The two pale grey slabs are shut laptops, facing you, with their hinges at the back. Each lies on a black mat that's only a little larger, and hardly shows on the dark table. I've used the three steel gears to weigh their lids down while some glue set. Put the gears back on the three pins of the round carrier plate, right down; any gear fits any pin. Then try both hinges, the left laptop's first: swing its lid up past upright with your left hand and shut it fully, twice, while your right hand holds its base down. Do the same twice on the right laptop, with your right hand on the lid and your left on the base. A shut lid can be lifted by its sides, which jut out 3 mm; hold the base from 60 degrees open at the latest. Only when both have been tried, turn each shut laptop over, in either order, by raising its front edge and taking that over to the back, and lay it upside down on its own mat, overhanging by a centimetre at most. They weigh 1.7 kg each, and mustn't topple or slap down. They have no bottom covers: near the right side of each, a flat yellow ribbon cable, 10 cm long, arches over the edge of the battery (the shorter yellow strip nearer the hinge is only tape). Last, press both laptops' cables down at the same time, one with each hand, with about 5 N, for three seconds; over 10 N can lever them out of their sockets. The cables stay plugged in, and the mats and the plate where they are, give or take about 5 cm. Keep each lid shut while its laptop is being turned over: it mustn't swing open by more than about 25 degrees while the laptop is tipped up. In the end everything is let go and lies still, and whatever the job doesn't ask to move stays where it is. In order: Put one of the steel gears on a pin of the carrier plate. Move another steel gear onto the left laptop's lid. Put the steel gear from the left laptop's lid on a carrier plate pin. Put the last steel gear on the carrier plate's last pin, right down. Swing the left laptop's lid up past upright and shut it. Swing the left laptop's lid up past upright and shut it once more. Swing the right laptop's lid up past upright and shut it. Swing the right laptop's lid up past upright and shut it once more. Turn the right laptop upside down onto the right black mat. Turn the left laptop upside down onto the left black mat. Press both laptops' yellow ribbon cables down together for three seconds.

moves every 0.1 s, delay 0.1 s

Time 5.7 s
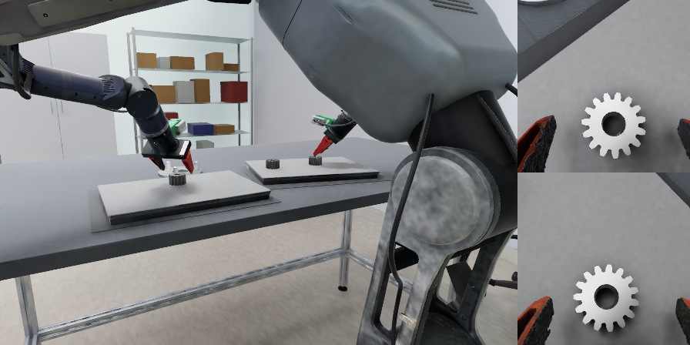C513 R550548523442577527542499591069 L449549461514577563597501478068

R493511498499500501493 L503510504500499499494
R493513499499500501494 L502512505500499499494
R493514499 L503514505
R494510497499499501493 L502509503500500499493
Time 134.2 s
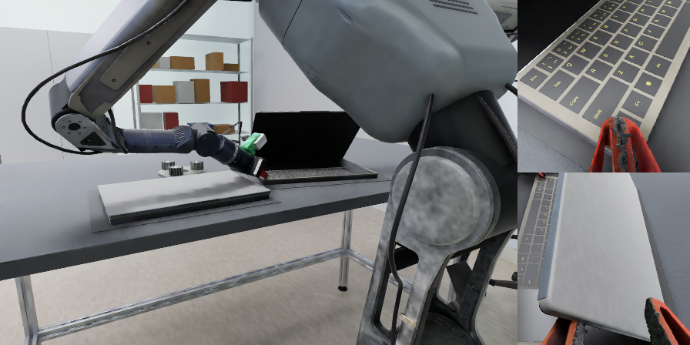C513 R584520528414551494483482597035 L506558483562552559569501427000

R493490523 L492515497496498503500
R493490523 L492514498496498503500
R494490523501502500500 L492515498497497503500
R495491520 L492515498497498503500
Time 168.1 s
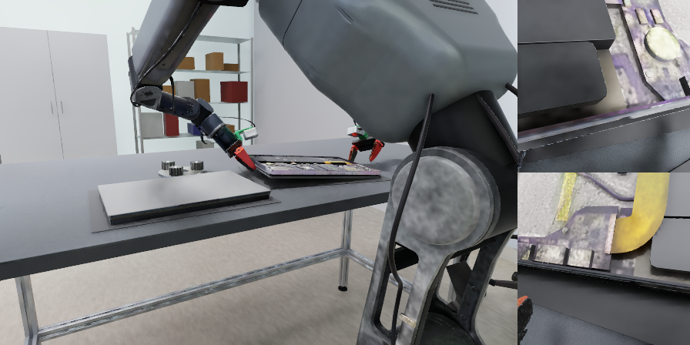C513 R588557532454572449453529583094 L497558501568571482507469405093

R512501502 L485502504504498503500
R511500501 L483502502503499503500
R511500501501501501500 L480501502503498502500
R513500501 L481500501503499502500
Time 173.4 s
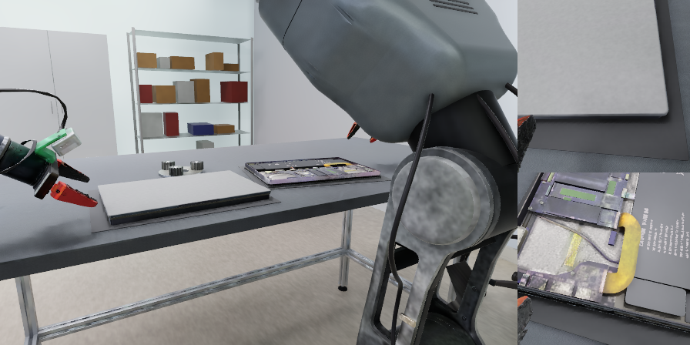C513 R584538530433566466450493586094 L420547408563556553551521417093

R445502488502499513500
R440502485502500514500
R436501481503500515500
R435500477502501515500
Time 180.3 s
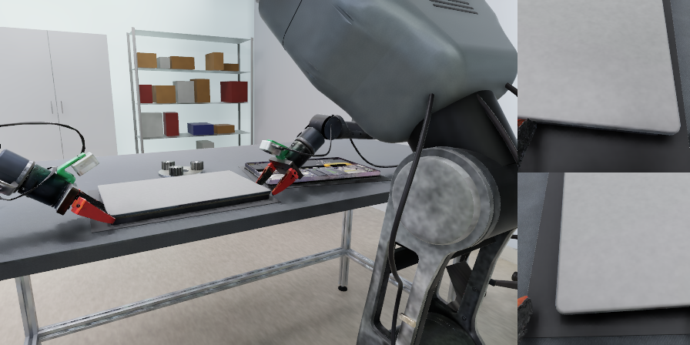C513 R505559454431563464458506590094 L426560411571559540553493416093

R496499500 L504500502
R496499500 L504500503
R496500499 L504500502
R496500499 L504500502
R496499499 L504500502
R496499500 L504500502
R494496497499500501500 L508499503501501498500
R492493493498499502500 L513497504501502496500
R490490490498498504500 L518496506502504495500
R488486487497498505500 L522494508503505493500
R485483484497497507500 L527493509503505492500
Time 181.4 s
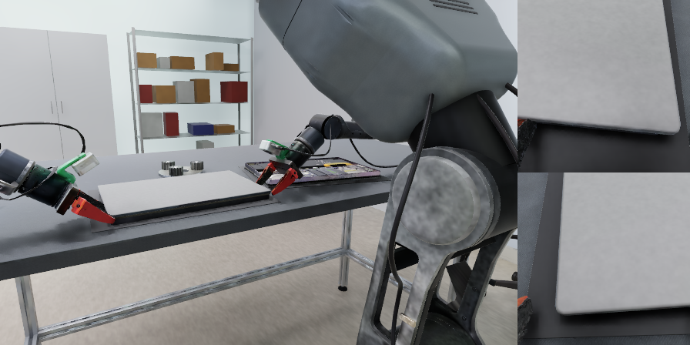C513 R505559454431563464458507591094 L426560411571559540553493416093

R483480481496496508500 L532492510503506490500
R481477479496496509500 L537490511504507489500
R479475477496495510500 L539489512504508488500
R476463472495494513500 L542481514505509487500
R472451467494492517500 L546474515506510485500
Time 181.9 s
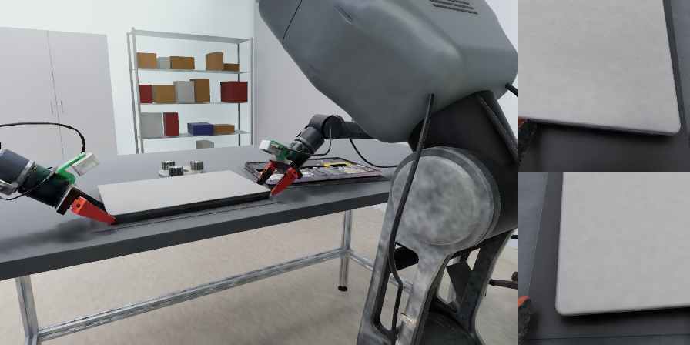C513 R505559454431563464458507591094 L426560411571559539553492416093

R472446468494492517500 L545468515507510485500
R473441470494492517500 L543463516507509485500
R473436472495491517500 L541457517507509485500
R474435474496491517500 L539455518507509485500
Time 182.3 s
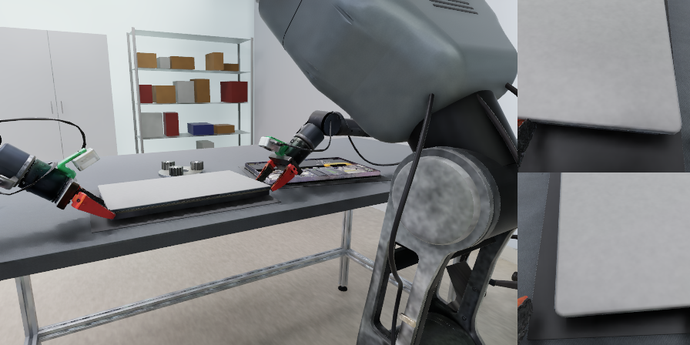C513 R505556454432564464459508591094 L426557411570560539554491416093

R474442473496491517500 L539462518507510486500
R475451472496491517500 L540470516507510486500
R475456471496492517500 L542475515507510486500
R475457470496492517500 L542476515507509485500
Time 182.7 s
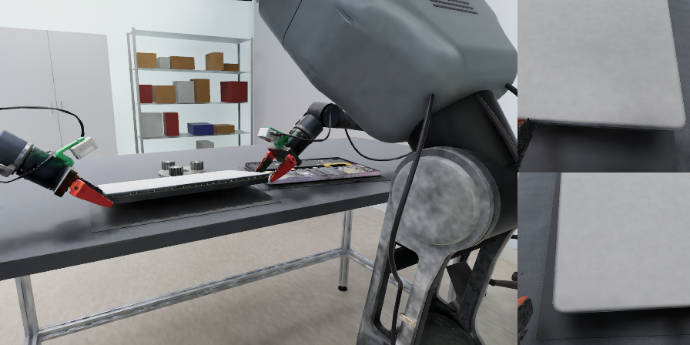C513 R505551455432564463459509591094 L426552412570560539553492416093

R476457470496492517500 L542476515507509485500
R476457470496491517500 L542476515507509485500
R476457470496491517500 L542476515507509485500
R475457470496491517500 L542476515507509485500
R475451473497492517500 L541469517508508486500
R474445475498493517500 L539462520508507487500
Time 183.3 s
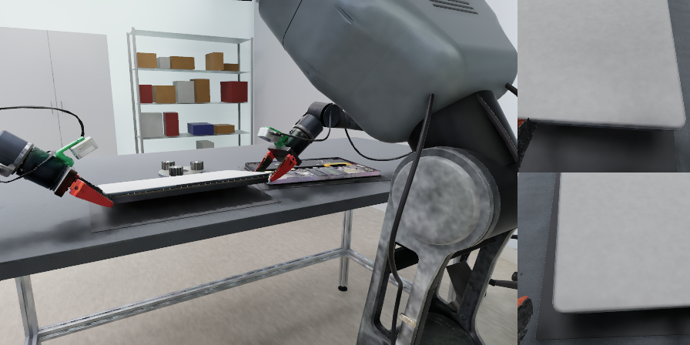C513 R505551455432564464459508591094 L426552412570559539553492416093

R472444479499494518483 L537461524509506488482
R470448481500495518483 L534465527509505488482
R472452479499494517490 L536470524508506487490
R471454477498496517480 L537471524508503487481
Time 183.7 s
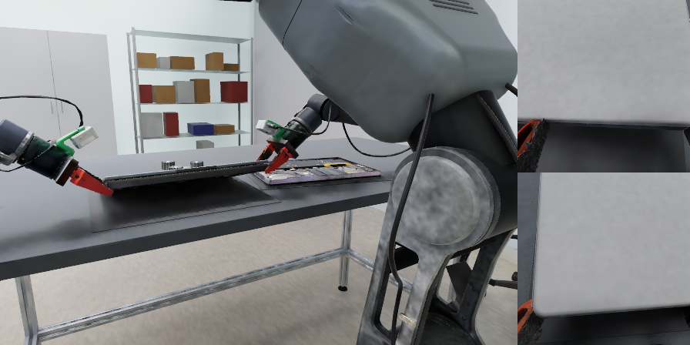C513 R503546459430564469463505593078 L425547416568559543556495417077

R469455479499499517481 L536473527509500488482
R469458477499502516483 L538475524508496488485
R471463474497504515490 L543477519506494487493
R478470472496503513494 L540481512504496486500
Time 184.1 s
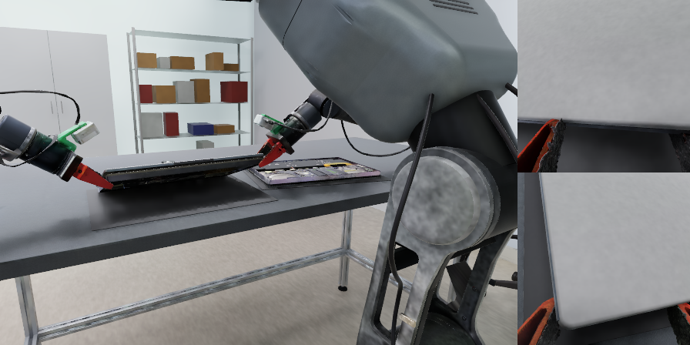C513 R500544462425563481475500597059 L423546420561559553564502424057

R483475470496500511500 L533485509503496486500
R486477470495498510500 L530487509503497487500
R489480473495499509500 L526488507502497488500
R492484476495500507500 L522489505503496489500
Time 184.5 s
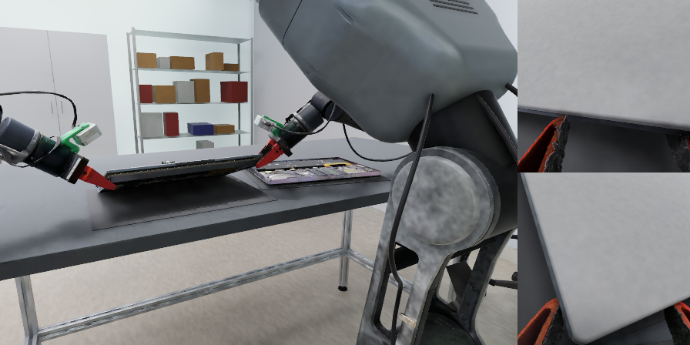C513 R500544463422562490485497599057 L424546419555559559572501431054

R494487478495501506500 L519490505503496490500
R495484483496502505500 L514486505502495492500
R495482490498503504500 L509481507503495495500
R496482495500503503500 L504478507503494497500
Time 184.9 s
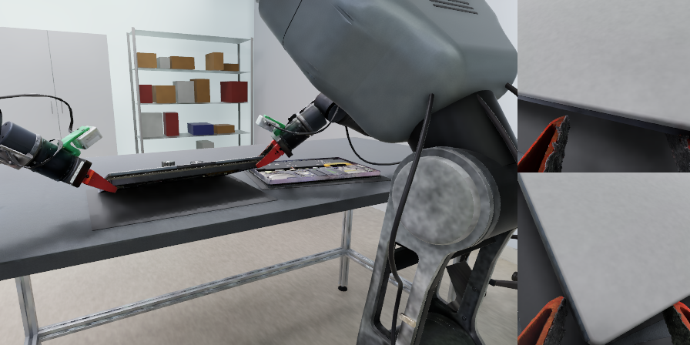C513 R501544461421561495493499600056 L424547418551558564578500437054

R496485496500502502500 L503481507503496497500
R494477503505501502500 L499473512505498500500
R492468512510500502500 L495463517508499505500
R485457520514495504500 L491452525511503508500
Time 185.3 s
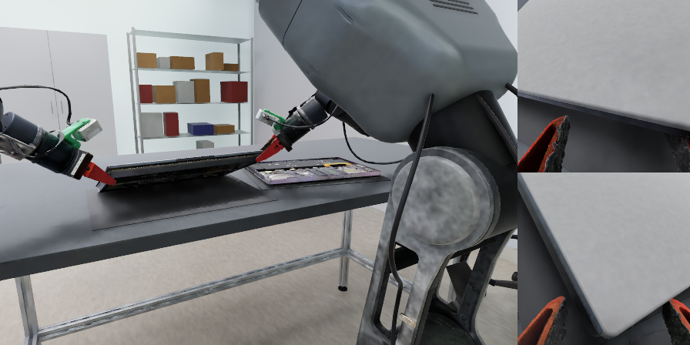C513 R501539462422562501497495600055 L422542420545559567580505441054

R482454524516491503500 L491449530512507509500
R481458529516488502500 L494449533512513506500
R480460531514485503495 L497451535511517504500
R480465533513484504488 L497458536511518504488
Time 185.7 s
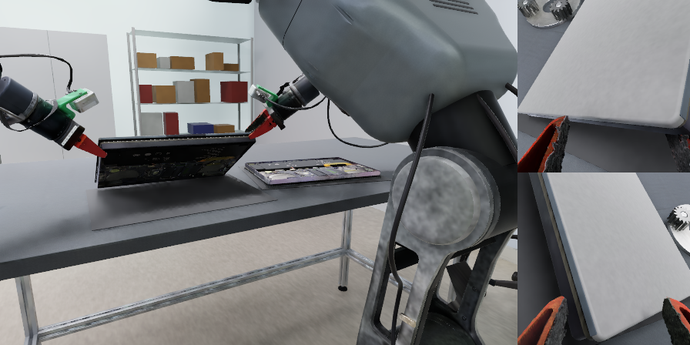C513 R495524468420559499482478596054 L417528428545559568571522433054

R482471538514486503489 L495463538511517504488
R484477535512486503483 L496468536511517503480
R486482534512487503487 L498471535512518503486
R493492529508495501472 L500479526508511500471
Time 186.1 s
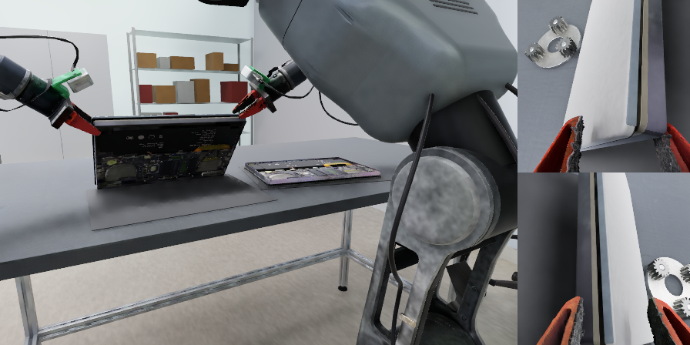C513 R487513474418555485459462583035 L413519437556557561550536421035

R499501524504502498478 L501487517504503498477
R502506519502503497488 L501493510503501498483
R502508519502504497494 L502494507502501498483
R502508519502505497495 L502494507502500498483
